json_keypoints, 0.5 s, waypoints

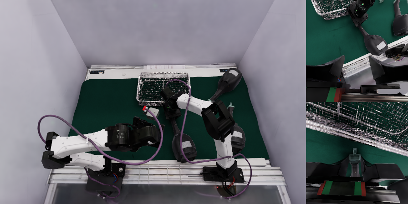R 318 -47 17, 25 6 -97, 28 -96 1, 40. L 121 60 221, 64 -33 -69, -34 -93 13, 86. Camera -172 13 964, 54 6 -84, 5 -100 -4
{"right": {"points": [288.4, -54.6, 133.3, 309.8, -18.6, 16.9, 326.6, -75.7, 17.6]}, "left": {"points": [43.9, 99.3, 303.9, 103.2, 10.3, 227.9, 138.9, 109.3, 213.9]}}

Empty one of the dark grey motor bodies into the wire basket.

{"right": {"points": [292.5, -105.2, 143.0, 327.8, -97.5, 28.1, 326.7, -117.5, 28.2]}, "left": {"points": [4.0, 45.2, 263.0, 61.5, -37.5, 178.9, 96.4, 62.5, 171.4]}}
